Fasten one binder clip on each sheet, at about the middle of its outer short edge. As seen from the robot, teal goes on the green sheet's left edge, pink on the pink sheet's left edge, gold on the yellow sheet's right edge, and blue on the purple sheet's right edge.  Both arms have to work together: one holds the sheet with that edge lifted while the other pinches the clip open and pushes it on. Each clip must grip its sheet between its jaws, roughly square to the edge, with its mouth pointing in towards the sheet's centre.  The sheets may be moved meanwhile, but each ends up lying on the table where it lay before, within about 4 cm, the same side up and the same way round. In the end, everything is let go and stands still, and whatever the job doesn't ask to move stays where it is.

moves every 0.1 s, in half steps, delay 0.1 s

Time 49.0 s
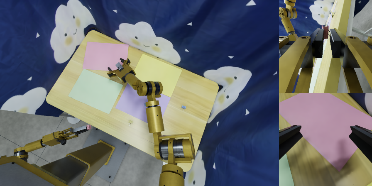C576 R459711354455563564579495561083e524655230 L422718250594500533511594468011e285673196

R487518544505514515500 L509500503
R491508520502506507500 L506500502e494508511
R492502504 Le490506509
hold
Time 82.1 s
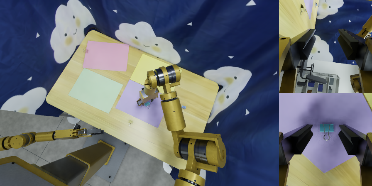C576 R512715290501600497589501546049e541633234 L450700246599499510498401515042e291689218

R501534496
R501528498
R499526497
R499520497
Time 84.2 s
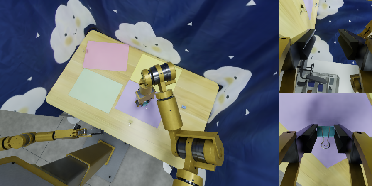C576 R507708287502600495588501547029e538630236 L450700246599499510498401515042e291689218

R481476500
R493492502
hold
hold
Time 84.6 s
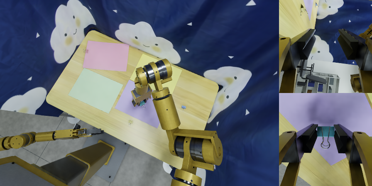C576 R503704287502600496588501547029e536628237 L450700246599499510498401515042e291689218

hold
R490498492501510498500
R483498483501522496500
R467498467502542494500
R454498454502560494500
R448500454502556494500
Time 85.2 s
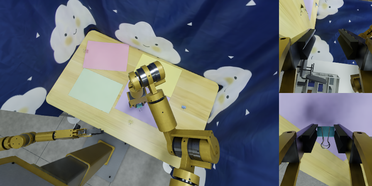C576 R497703281505600496599496516029e533631237 L450700246599499510498401515042e291689218

R453500458502552494500
R447498452503560492500
R443498446503568492500
R437498444502568494500
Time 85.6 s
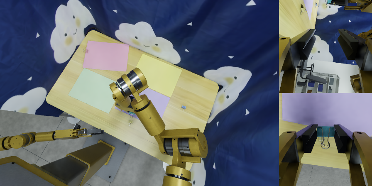C576 R489702272508600495596491474029e527635238 L450700246599499510498401515042e291689218

R437500444500568494500
R435500443501568492500
R436500442501570492500e444512497
R440502447502562494500e457508496
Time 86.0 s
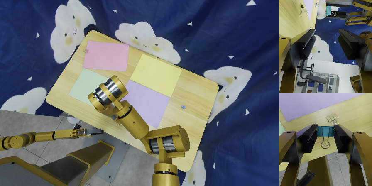C576 R477702261511599491567486427029e515641237 L450700246599499510498401515042e291689218

R452502456502552494500
R451502453502556494500
R446502449500562494500
R455502459499544496500e472500496
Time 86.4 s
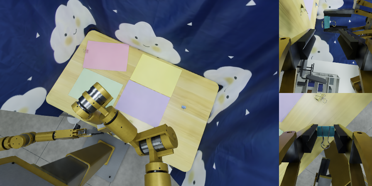C576 R466702250512598487520485403029e505643236 L450700246599499510498401515042e291689218

R468500472501526498500e493490502
R493498491501512498500
hold
hold
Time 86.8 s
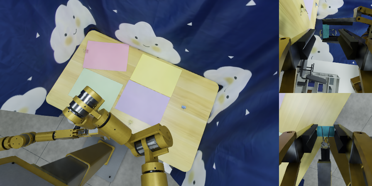C576 R462702246511598486509485402029e502643235 L450700246599499510498401515042e291689218

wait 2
R491500501
R485502501
R477502500
R471500498e493474508
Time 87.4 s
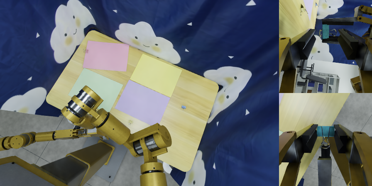C576 R459702246511598486509485402029e501642235 L450700246599499510498401515042e291689218

R473498497e500470511
R486498504
R489500500
R490500499
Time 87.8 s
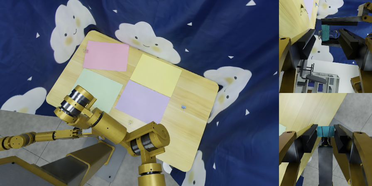C576 R455702246511598486509485402029e499638236 L450700246599499510498401515042e291689218

R494500500e507486505
Re509486505
R503498503 L500500500500500500478
L500500500500500500478
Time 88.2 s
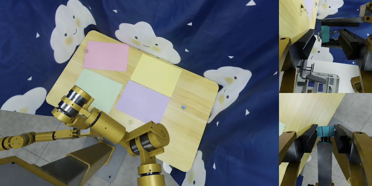C576 R453702246511598486510485402029e499636237 L450700246599499510498401515035e291689218

L500500500500500500486
L500502500500500500494
L500500500500500500495
L501500498500500500495
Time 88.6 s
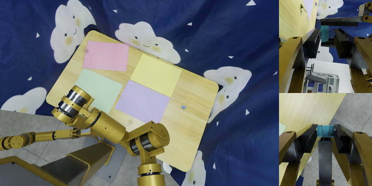C576 R454703246512598486509485402030e499636237 L450700246599499510498401515025e291689218

L502500501500500500495
L500500500500500500505
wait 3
R500500500502500501519 L500500500500500500490
R500500500502500501519
R500500500500498500514 L500500500500500500486
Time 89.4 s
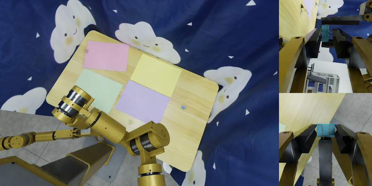C576 R454702246511598486509485402040e500636237 L450700246599499510498401515019e291689218

L500500500500500500490
L500500500500500500491
L500500500500500500491
hold
